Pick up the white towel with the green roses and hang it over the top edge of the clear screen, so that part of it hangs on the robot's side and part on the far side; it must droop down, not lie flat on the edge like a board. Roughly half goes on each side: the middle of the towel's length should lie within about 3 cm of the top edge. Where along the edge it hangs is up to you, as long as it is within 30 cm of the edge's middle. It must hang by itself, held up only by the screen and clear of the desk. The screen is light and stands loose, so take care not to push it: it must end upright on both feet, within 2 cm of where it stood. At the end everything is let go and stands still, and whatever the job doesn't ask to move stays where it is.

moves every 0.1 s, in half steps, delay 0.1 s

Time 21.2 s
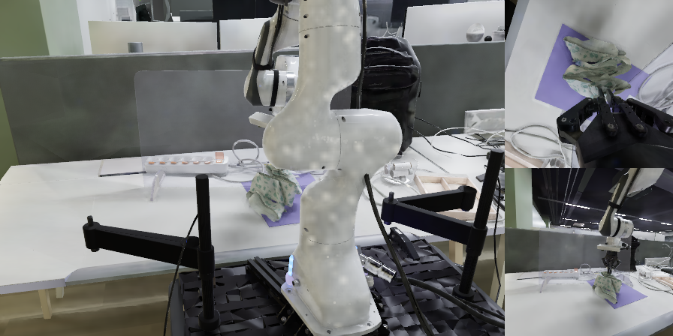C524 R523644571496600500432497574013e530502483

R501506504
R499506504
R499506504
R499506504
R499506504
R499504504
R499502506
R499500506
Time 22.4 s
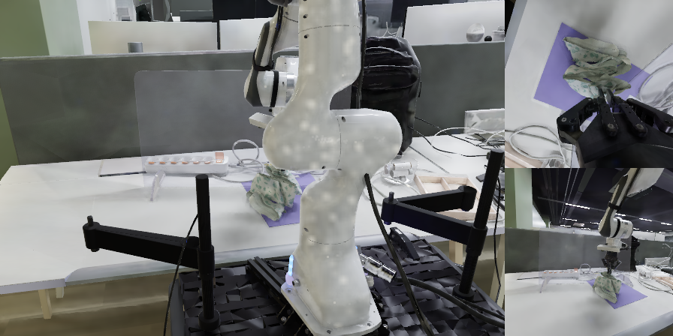C524 R523645572496600499432498574013e530502484

hold
hold
R495468495507498493490
R491438494513494485490
R486408489520494480490
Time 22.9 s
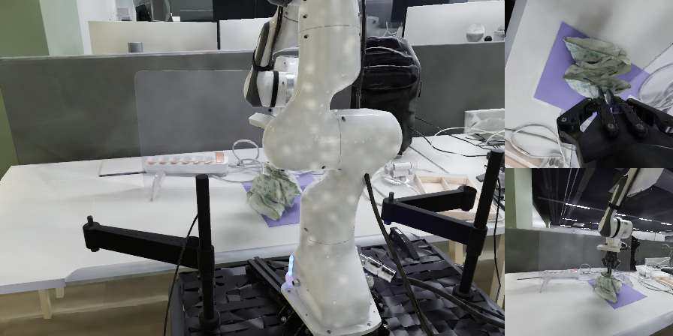C524 R523644572498600500431499573013e530502483

R482386481524494479490
R484376473527492480490
R489376465527490482490
R493372467529482484490
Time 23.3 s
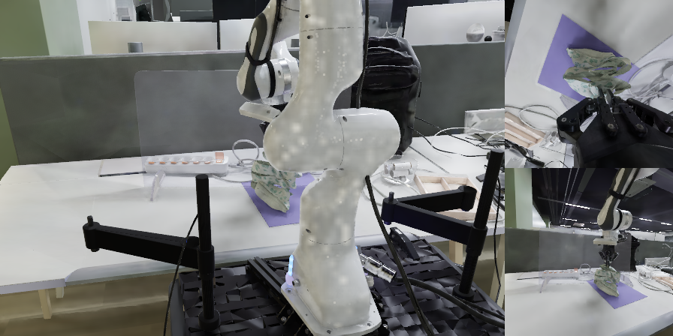C524 R520630574510599511428499569013e529497473

R496372468530476486490
R497368472532470488490
R495366476535464489490
R494366479535462489490
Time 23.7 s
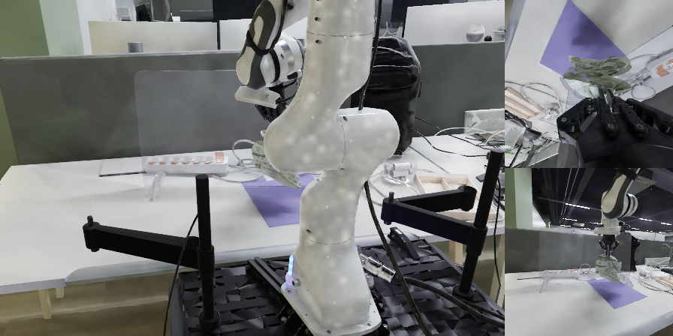C524 R520614574516596525420498561013e531492460

R490366480535458491490
R488368480535454489490
R488368480535452489490
R490370482536452489490
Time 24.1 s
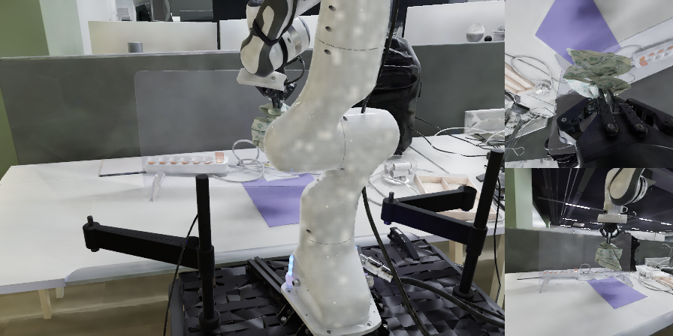C524 R519591575516588545410494542013e536490442

R493370483536452489490
R495372485536452487490
R495372485536450487490
R493372485536450485490
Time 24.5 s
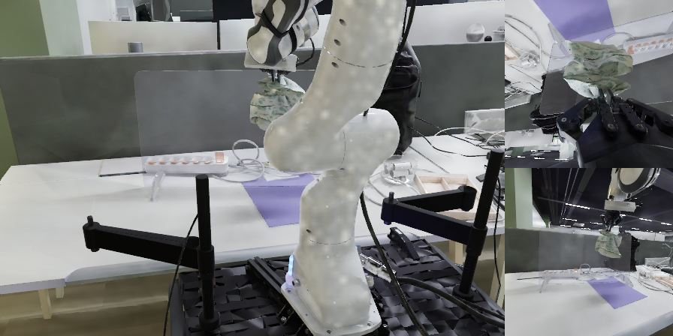C524 R518571577510577563402495521013e540491429

R489372484536450485490
R488412482525464491490
R488452480515476495490
R488486480508484498490
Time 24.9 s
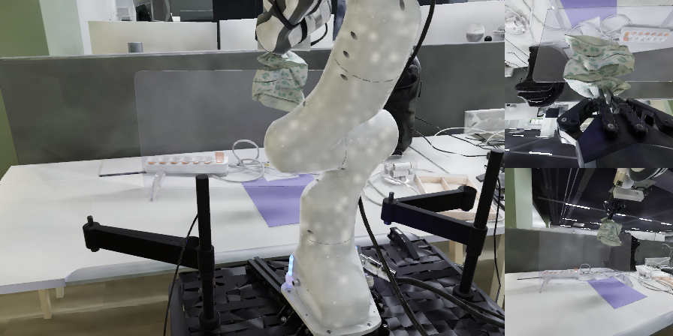C524 R518554577502567574400500503013e544493420

R487500484506488499490
R487504486504490499490
R489502488504490499490
R494500489504492499490
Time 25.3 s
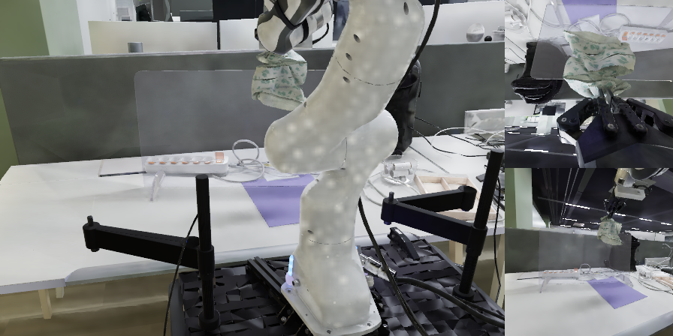C524 R517553576500566575400501500013e545494419

R496498491
R499496494
R499496496
hold
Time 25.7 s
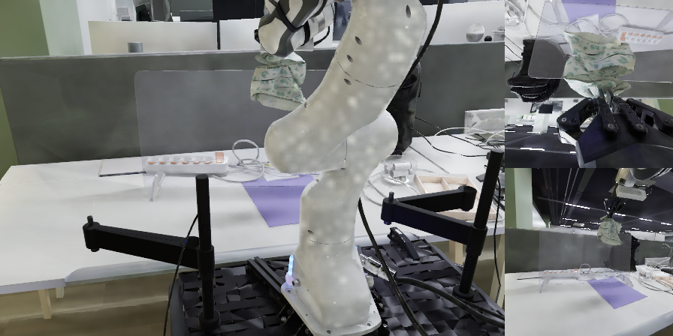C524 R516553575498565576400501496013e546494417

hold
hold
hold
hold
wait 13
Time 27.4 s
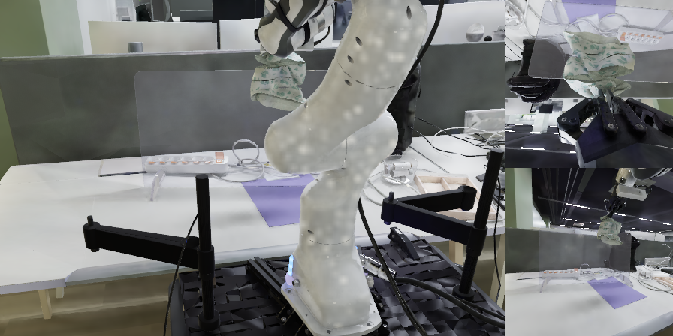C524 R516553574498565576400501496013e546494417

hold
R500500531
R501502557
R500504582500502502490
R497504598
R494506605
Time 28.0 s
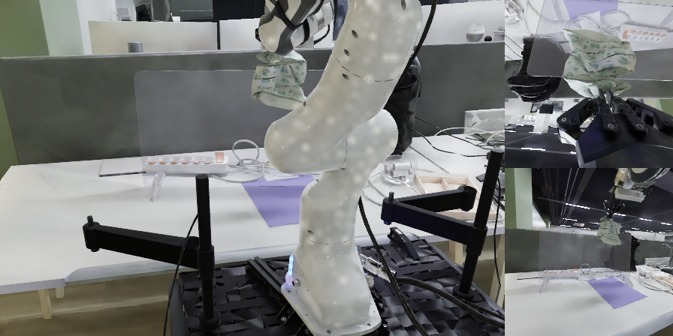C524 R517553579499565576400501497013e545493421

R493506607
R493504597492500502490
R492500585486498501490
R494496573480498500490
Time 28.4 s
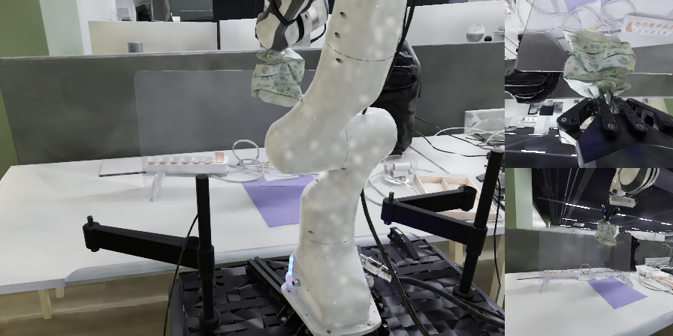C524 R517554593499567575400500498013e542490436

R494494562476498501490
R497496556469500500490
R498500551463500499490
R498504549457498498490
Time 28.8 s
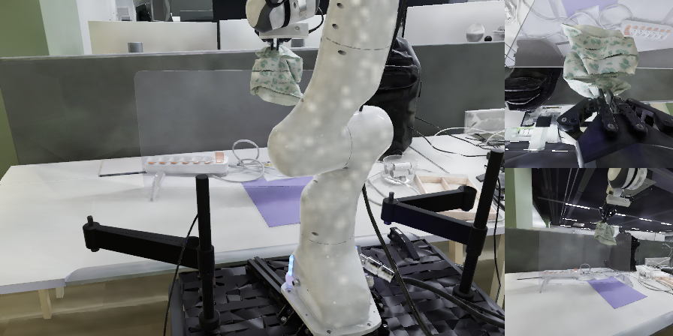C524 R517555601498576565400499498013e540490446

R496506550453498499490
R496510550451498500490
R496514550451498498490
R496512542465500499489
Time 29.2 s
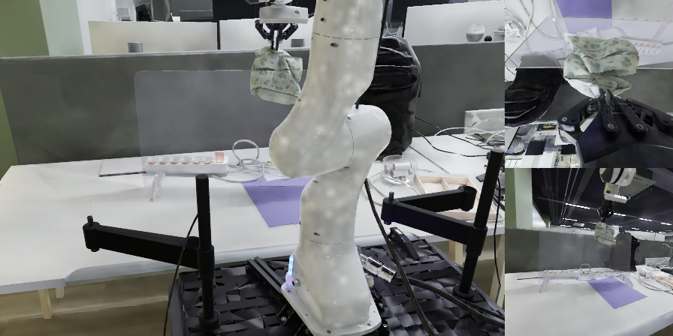C524 R517556605497589545400498498007e534492457

R496514540467500498500
R498514533469500498500
R503512528467500500500
R505514527467500500497
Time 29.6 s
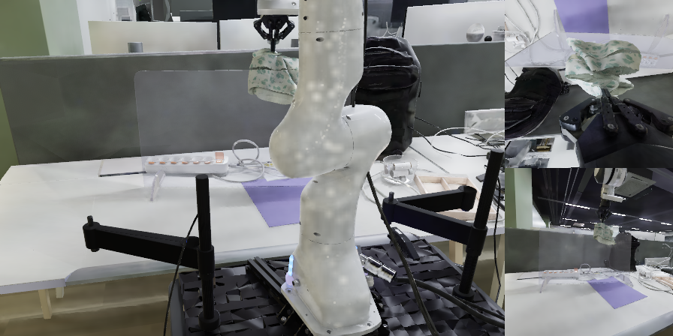C524 R516558609498596529400499498003e527495469

R506516529467500500497
R506518531467500500497
R506516529474500501497
R505512527484500501497
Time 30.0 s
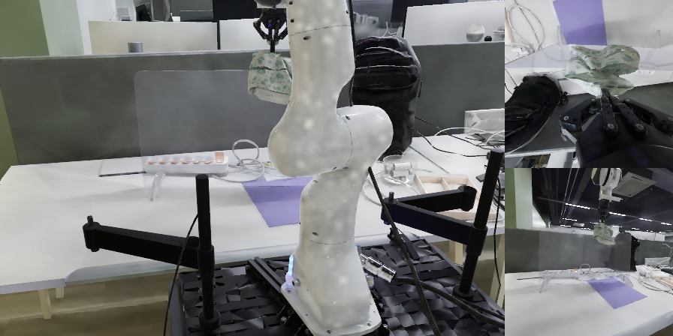C524 R516559610498599513400499498003e523501480

R506510521492502502497
R507506513
R507504505
R508502500497502505497
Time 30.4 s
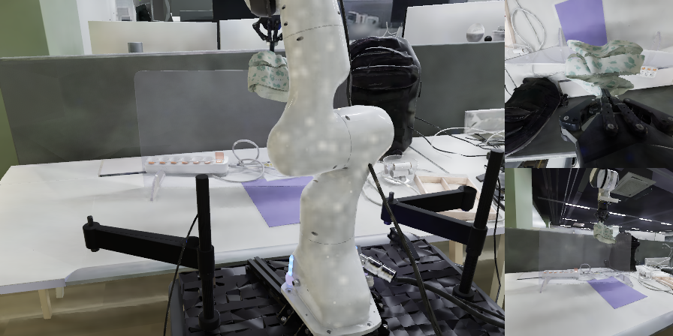C524 R515561613500600509400500498003e521505487

R508502500
R506502501
hold
hold
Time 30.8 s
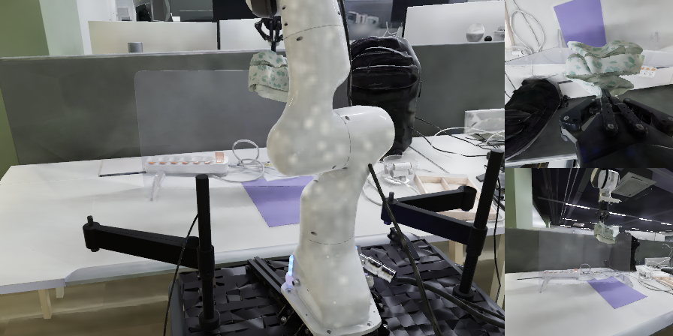C524 R517561613498600508400498499003e522506488

hold
hold
hold
hold
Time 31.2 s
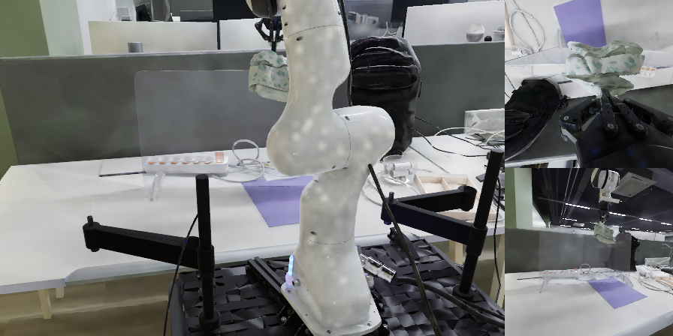C524 R517561613498600508400498498003e522506488

R498504502
R499510506
R500516508
R498518513
R498516511
R498516513
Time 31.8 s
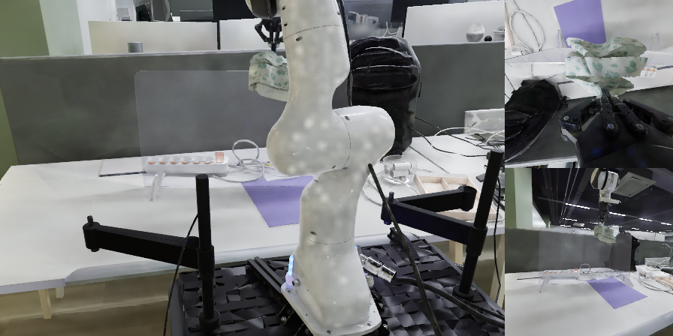C524 R517563613498600507400498498003e522506488

R499514516
R499510516
R499506515
R499502515
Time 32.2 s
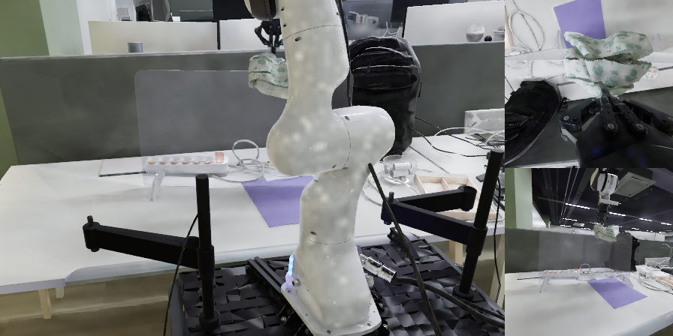C524 R517565614498600506400498498003e522507489

R498498513
R498498513
R500498512
R500498510
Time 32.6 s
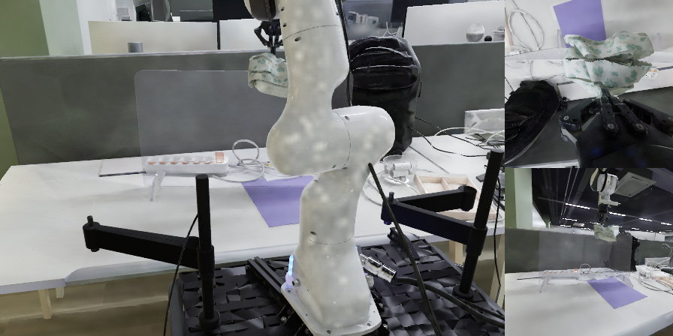C524 R516565614498600507400498498003e522507490

R501500506
hold
hold
hold
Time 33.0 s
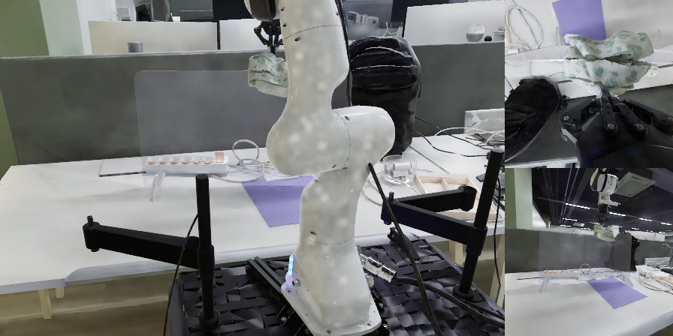C524 R516565615498600508400498499003e522507490

hold
hold
R502500498498500500540
R502500498498500500540
R500500498498500500540
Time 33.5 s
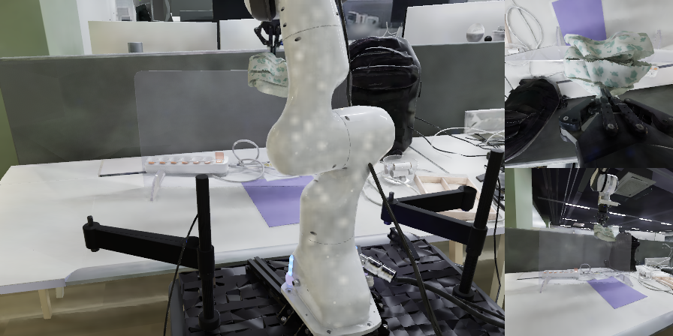C524 R516565616498600508400498499009e522507490

R500500498500500500534
R498500498500500500526
R498498498500500500517
R498498498500500500508
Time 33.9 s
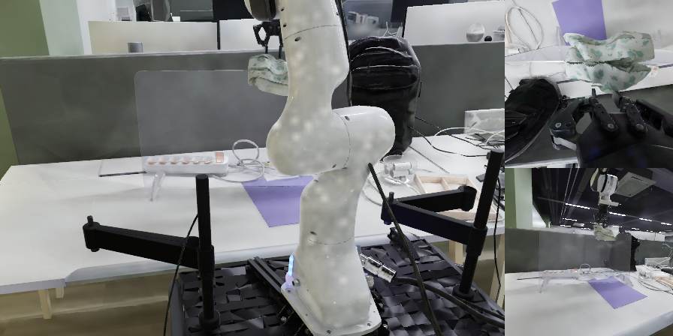C524 R517565616498600508400498499045e522508490

hold
hold
hold
hold
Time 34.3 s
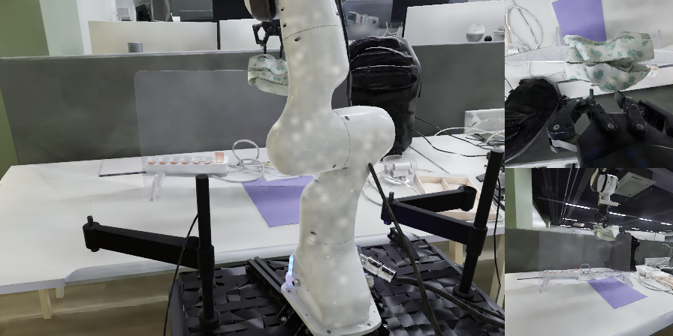C524 R516565616498600508400498498049e522508490

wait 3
R501460494
R500422490
R502394461504502497500
R507382433507502496500
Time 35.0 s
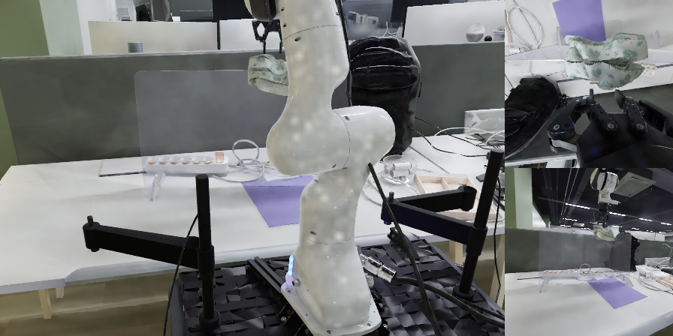C524 R516560615497600509400498498049e522507489

R513384400511506494500
R514392373513508493500
R511432390507508495500
R509472421504506497500
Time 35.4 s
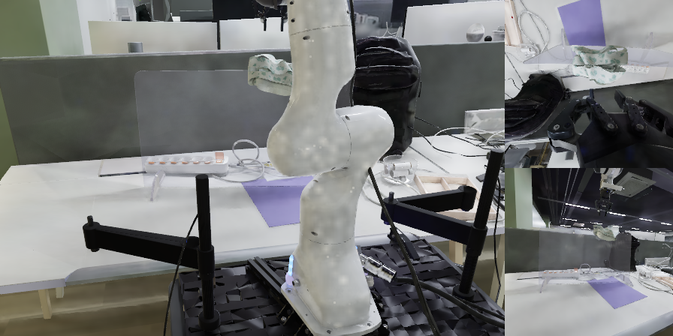C524 R516541606499599515400499498049e525500479

R509506455
R513524481
R511526494501504496500
R507518496503504495500
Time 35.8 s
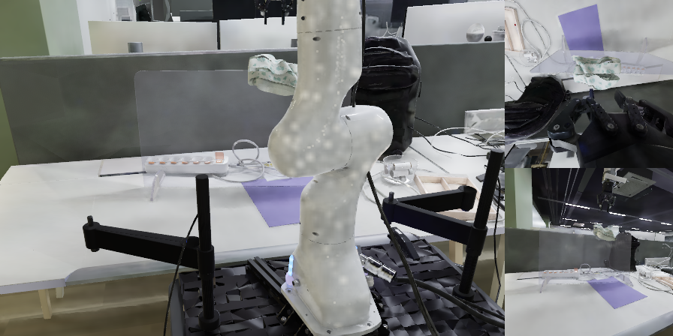C524 R516538598498599516400498498049e528496470

R505508495
R505498493
R505492493
R505492497
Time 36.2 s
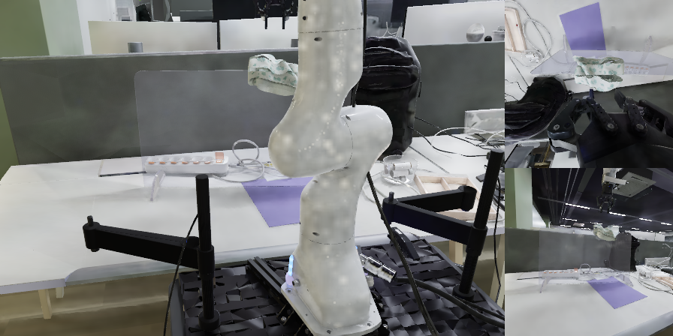C524 R517540598500599517400500500049e528495469

R504496499
hold
R499504504
R497504505
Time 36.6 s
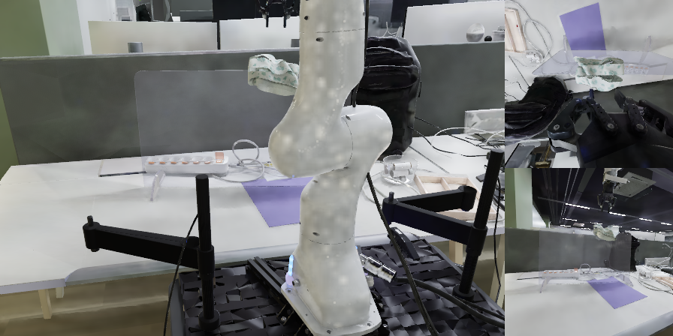C524 R517539597500599517400500500049e529495468

R499502504
R499500506
R501500506
R501500506
R501500506
R501500506
R499500506
R499498504
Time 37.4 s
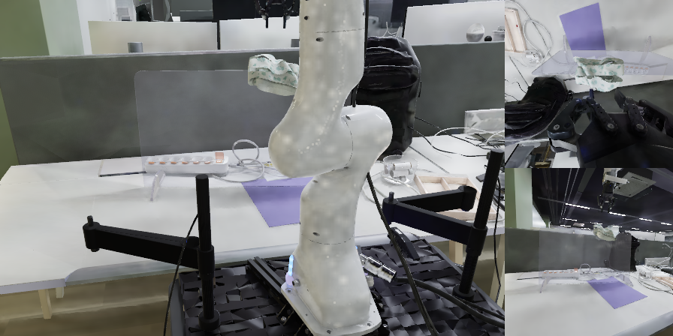C524 R517540597500599517400500500049e529495468

R499498504
R501496504
hold
hold
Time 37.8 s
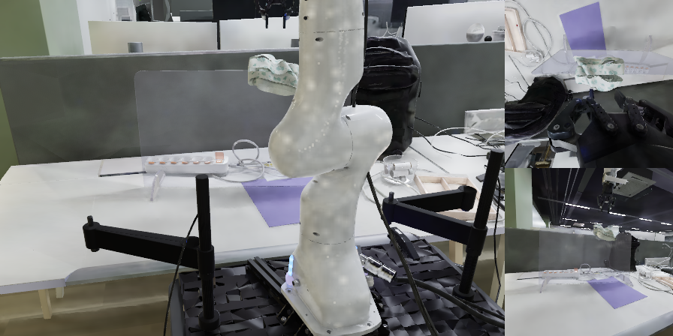C524 R517540598500599517400500500049e528495468

hold
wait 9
R499500496
hold
hold
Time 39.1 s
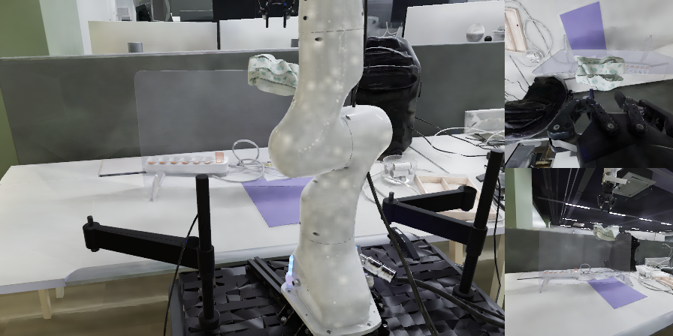C524 R517539598500598517400500500049e528495469

hold
hold
hold
hold
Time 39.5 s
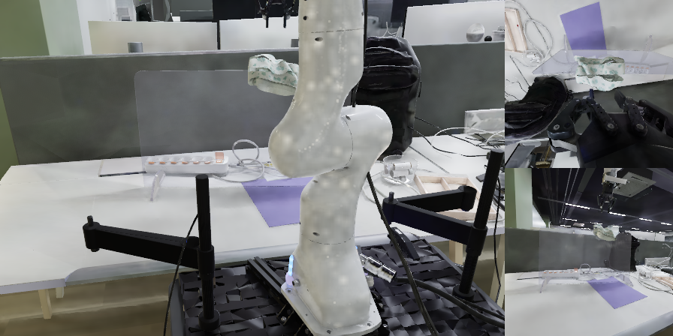C524 R517540598500599517400500500049e528495469

done
